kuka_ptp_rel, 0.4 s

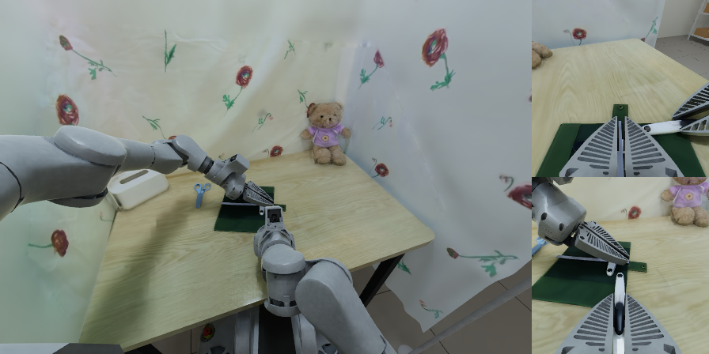R joints -86 -5 -38 -131 28 -55 -55, 316 9 24, 78 5 -63, 6 -100 0, 16. L joints -6 24 126 -37 -76 -25 -65, 424 10 29, -7 -79 -62, -100 9 0, 8. Base. Camera -112 24 578, 78 -1 -63, -1 -100 -1

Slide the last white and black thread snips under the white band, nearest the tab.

R: PTP_REL {A1 0.05, A2 5.33, A3 1.37, A4 3.37, A5 -6.38, A6 -0.61, A7 4.12}
R: GRIP(0.0)
L: PTP_REL {A1 -1.64, A2 1.14, A3 0.60, A4 -2.87, A5 0.09, A6 0.61, A7 1.00}
L: GRIP(0.0)
